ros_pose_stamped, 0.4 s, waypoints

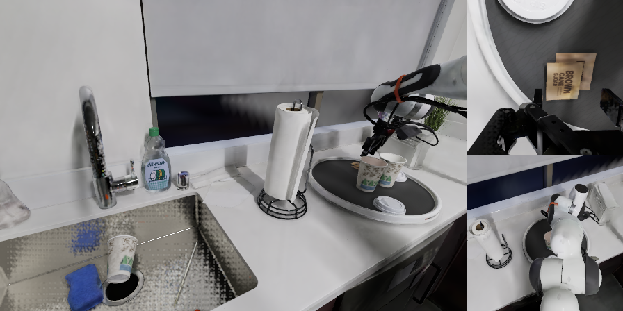R 744 -332 85, 24 5 -97, -21 98 0, 62. Camera 125 554 450, 85 -35 -40, -37 -93 5
pose: {position: {x: 0.7439, y: -0.3319, z: 0.0845}, orientation: {x: -0.105, y: 0.987, z: 0.013, w: 0.121}}
gripper: {position: 0.0618}

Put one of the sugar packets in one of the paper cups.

pose: {position: {x: 0.7448, y: -0.3327, z: 0.0335}, orientation: {x: -0.112, y: 0.987, z: 0.015, w: 0.118}}
gripper: {position: 0.0623}
